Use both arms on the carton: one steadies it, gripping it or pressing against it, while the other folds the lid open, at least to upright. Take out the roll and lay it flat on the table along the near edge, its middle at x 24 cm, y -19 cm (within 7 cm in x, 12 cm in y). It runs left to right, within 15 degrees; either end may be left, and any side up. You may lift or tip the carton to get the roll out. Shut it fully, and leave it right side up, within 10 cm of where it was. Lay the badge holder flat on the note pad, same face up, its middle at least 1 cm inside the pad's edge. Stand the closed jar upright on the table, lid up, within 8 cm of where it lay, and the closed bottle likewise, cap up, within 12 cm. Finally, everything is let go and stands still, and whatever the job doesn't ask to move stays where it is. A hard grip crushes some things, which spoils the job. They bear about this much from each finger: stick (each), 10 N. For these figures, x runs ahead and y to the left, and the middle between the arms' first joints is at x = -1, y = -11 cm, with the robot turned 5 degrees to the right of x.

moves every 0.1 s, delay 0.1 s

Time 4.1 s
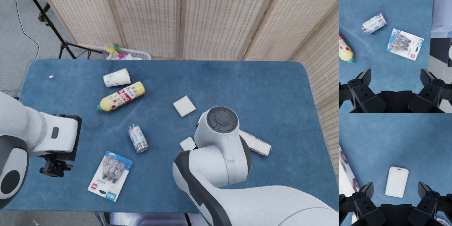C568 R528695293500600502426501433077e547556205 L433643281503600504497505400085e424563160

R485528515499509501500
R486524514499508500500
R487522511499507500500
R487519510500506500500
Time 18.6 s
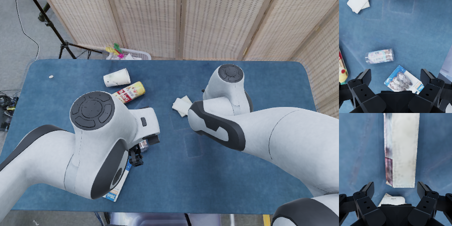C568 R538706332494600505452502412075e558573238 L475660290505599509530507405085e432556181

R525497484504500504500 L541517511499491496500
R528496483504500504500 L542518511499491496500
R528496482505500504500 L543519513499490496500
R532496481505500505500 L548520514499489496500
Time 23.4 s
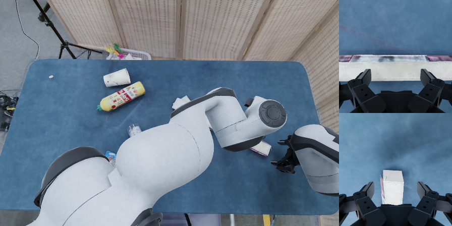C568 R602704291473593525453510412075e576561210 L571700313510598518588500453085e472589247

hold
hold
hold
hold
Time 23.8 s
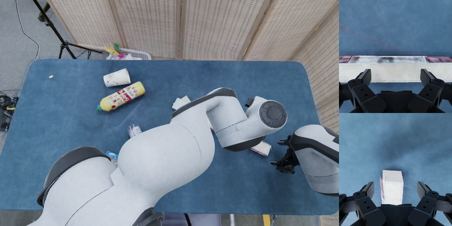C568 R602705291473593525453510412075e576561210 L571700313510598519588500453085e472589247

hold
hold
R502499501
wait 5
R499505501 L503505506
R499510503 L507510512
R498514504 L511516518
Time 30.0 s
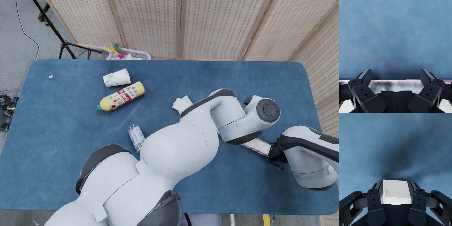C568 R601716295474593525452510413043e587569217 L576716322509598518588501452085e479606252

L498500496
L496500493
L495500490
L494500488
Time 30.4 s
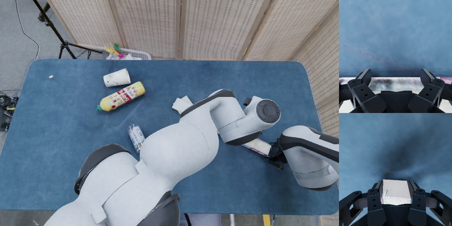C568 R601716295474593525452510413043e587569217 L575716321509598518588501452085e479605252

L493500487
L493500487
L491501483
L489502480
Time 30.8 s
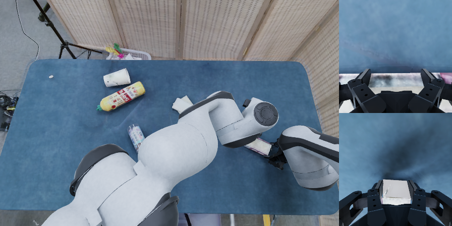C568 R601716295474593525452510413044e587569217 L575715320511598519588500452085e478602251

L489501478
L488500477
L488499477499500503500
L488499476500500502500
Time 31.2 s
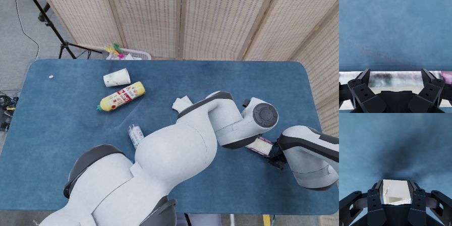C568 R601716295474593525452510413044e587569217 L575712319513597521588499453085e477599250

L487500476502500501500
L488501476503500501500
L488502477505500501500
L488503478506500500500
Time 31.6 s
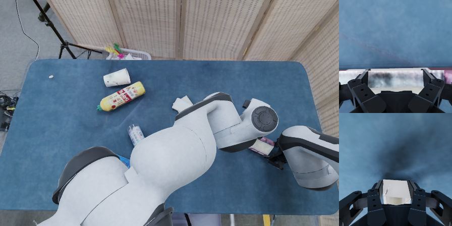C568 R601716295474593525453510413044e587569217 L573707316515596523588498453085e476594247

L489504479507500499500
L489504479508501499500
L490504481508501498500
L493500485508500497500
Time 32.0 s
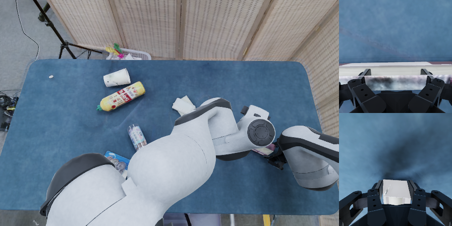C568 R601716295474593525453510413044e587569217 L571706312517594530588499453085e475588243

L495498488507500497500
L496496490507500497500
L497495491507500497500
L498494491507500497500
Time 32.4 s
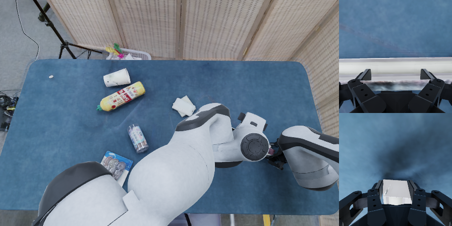C568 R601716295474593525453510413044e587569217 L569705309520591536588499453085e476585239

L500496492505500498500
L501498493504501499500
L503499495
L503501496
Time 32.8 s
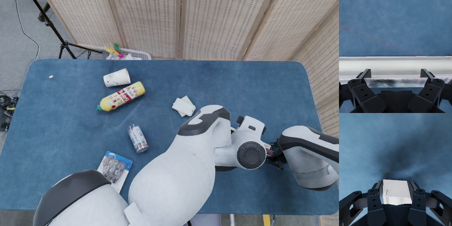C568 R601716295474593525453510413044e587569217 L568704308521589540588500453085e476583236

L504501496
L504501497
L504501497
L504501497
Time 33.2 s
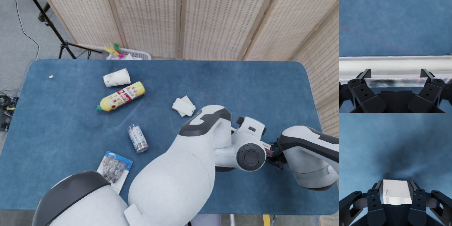C568 R601716295474593525453510413044e587569217 L568704308522589541588500453085e476583235

L503501498
L502501499
hold
hold
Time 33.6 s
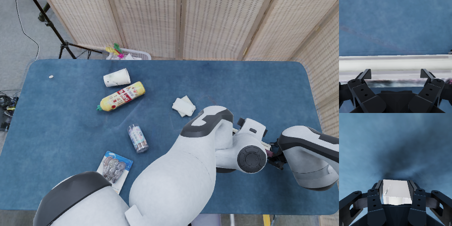C568 R601716295474593525453510413044e587569217 L568704307522588541588500452085e477583235

hold
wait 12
R499500499500501501529 L500491500500499500500
R499500499500501501529 L500481499
R501492495500500501529 L495470490497498501500
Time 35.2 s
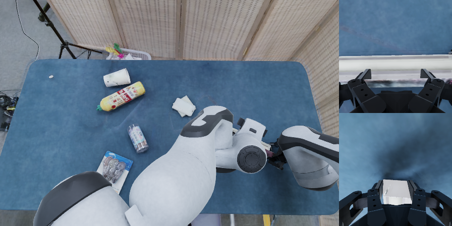C568 R601716295474593525453510413047e587569217 L568704307522588541588500452085e476583235

R503483491500500501521 L490460480494498503500
R505475487500499500508 L478457473490499506500
R506468483 L466458468487500508500
R505468483 L466468473489501507500
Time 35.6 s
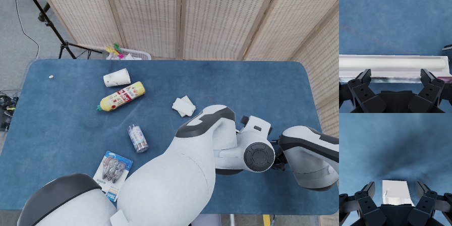C568 R601716294473593525452510413072e587568217 L568696304520590538589499455085e472579234

R501468481500498499500 L457479485493504505500
R496471481499498497500 L452489495497506503500
R494475481499498497500 L451496500498507502500
R490477483499499497500 L451498504499507500500
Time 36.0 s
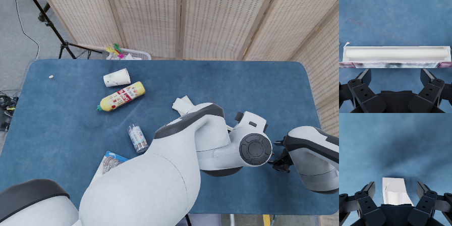C568 R602711292474594524453510412072e582565214 L558690303517593533588500453085e464572232

R488478485 L451497506499507499500
R487479487 L451496508499508499500
R490481489 L462495504499506499500
R486482494 L462494504500506499500
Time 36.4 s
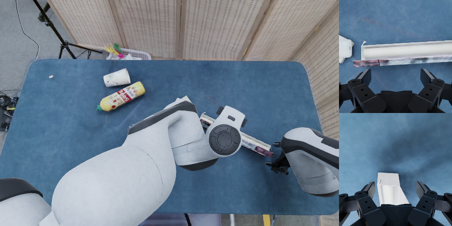C568 R599709290476594524453510412072e578563212 L545691308520593532585500448085e458569233

R481483499500499501500 L462494504500507499500
R475484504501499503500 L458495506500508499500
R478485503 L464495504500506499500
R478485503501500503500 L462495506501506499500
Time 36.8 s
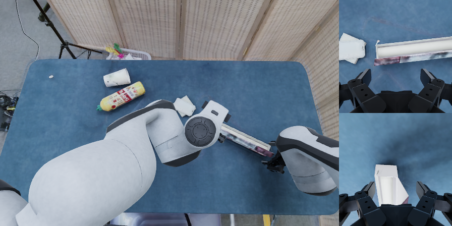C568 R594708292474594524453510412072e576562212 L534691313523592532582499443085e453568234

R478485504502500503500 L461495507501506499500
R475484506502499503500 L458495508501507499500
R480485504502498502500 L465495505500506500500
R480485505502498502500 L463495506501506500500
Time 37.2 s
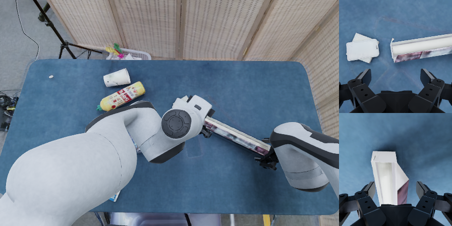C568 R588707295471592526452509413072e574562213 L524692318526591532579498439085e447567236

R479485506503498502500 L462495507501507499500
R477485508503498503500 L459496509501508499500
R482485506503498502500 L465496506501506499500
R489486503502498501500 L463498508501506500500
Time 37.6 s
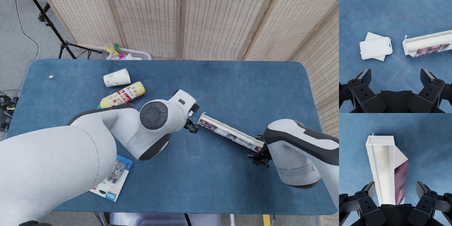C568 R581706297468591527452509413072e573562214 L513691323529591531576498435085e440566238

R496487501 L464499508501506499500
R501487500 L462500510501507499500
R501487499 L470501507501506499500
R501487499 L469503509501507498500
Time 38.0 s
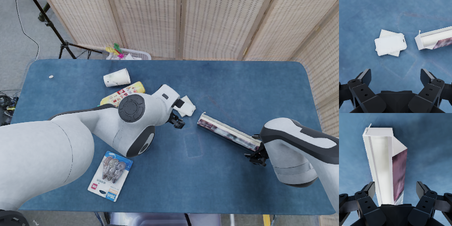C568 R579706298468591527452509413072e572562214 L501690328530590531573499432085e432566239

R501487499 L469505510501507498500
R501488499 L466505513501508497500
R501490499 L473505510500506497500
R501494498 L472506511500507497500
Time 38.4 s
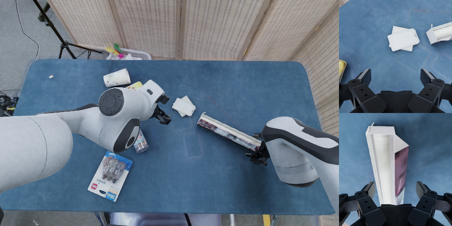C568 R579704298468590528453510412072e571561213 L490691332532589532570500428085e423567240

R501499497 L472506512500507497500
R500503496 L469505515500509497500
R500504496 L476503512500507497500
R500504497 L474503515499508497500
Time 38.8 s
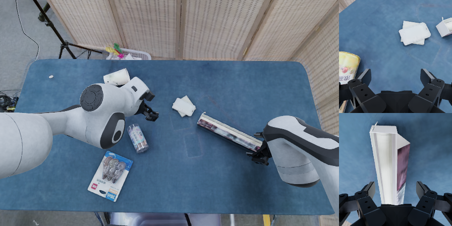C568 R579702298468590528454511412072e569560212 L479692337535588532567501425085e414569242

R500503499 L473503516499508497500
R500502501 L469503518500510497500
R500501502 L476502515500508497500
R500501502 L474503515500509497500
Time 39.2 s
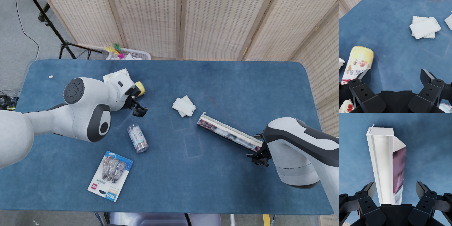C568 R579702297468590528453510412072e569560212 L468692342537587531563501423085e405572243

R500501502 L473503516500509497500
R500501502 L471502517500510497500
R500501502 L477501515500509497500
R500501502 L480501514500508496500
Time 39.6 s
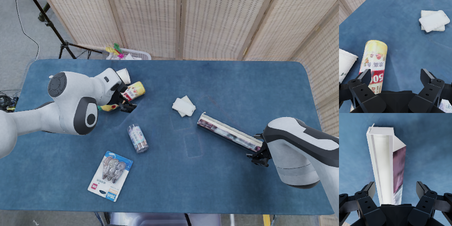C568 R579702297468590528454510412072e569560212 L457693347539587530560501420085e396576243

R500501502 L485501511500508496500
R500501502 L488501509500508497500
R500501502 L490500508500508497500
R500501502 L492500507500507498500
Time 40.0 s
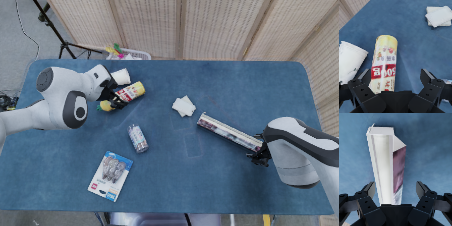C568 R579702297468590528454510412072e569560212 L450694350541586530557501418085e390579243

R500501502 L494499505500506498500
R500501502 L496499504500506498500
R500501502 L497499503499506498500
R500501502 L497499503499506498500
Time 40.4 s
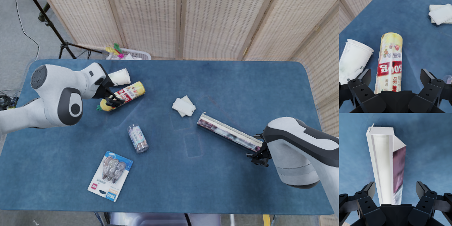C568 R579703297468590528454510412072e569560212 L447694352542586529555501417085e388581243

R500501502 L497499503500506498500
L499499502500506498500
L501499500500506498500
L503499499499505498500
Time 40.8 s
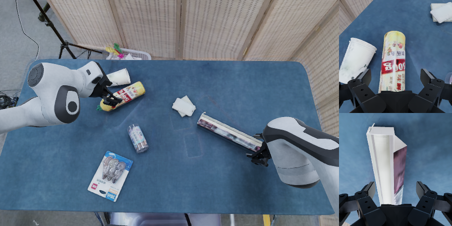C568 R579703298468590528453510412072e569560212 L444694354543586529554501416085e386582243

L505499499499505498500
L505498499499505498500
L505498499499505498500
L504498499500504498500
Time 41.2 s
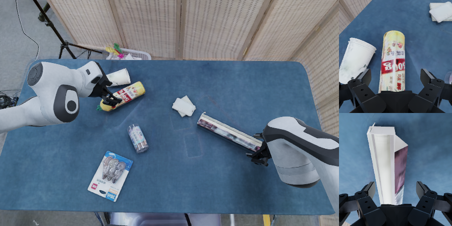C568 R579703298467590528453510412072e570560212 L445694353544586528553500415085e386583243

L502500500
hold
hold
hold
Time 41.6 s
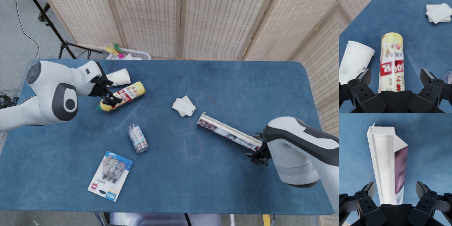C568 R579703298467590528453510412072e570560212 L445694354546585527550500414085e384584243

hold
hold
hold
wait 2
R500500500500500500460
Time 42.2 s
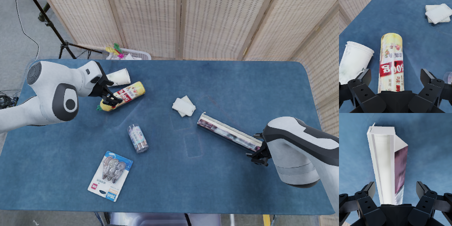C568 R579703298467590528453510412072e570560212 L446694354546585526550500414085e384585244

R500500500500500500460
R501500500500500500460
R501500499500500500460
R501500499500500500461
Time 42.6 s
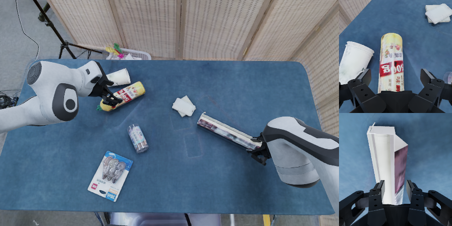C568 R579703298467590528453510412034e570560212 L446694354546585526550500413085e384585244

R501500499500500500472
R501500499500500500486
R500500499
hold
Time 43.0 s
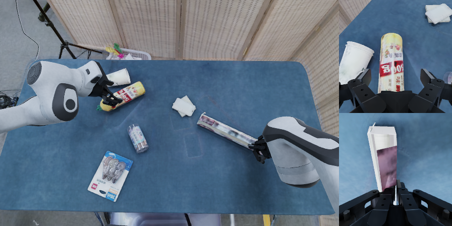C568 R579703298467590528453510412003e570560212 L446694354546585526550500413085e384585244

hold
hold
hold
hold
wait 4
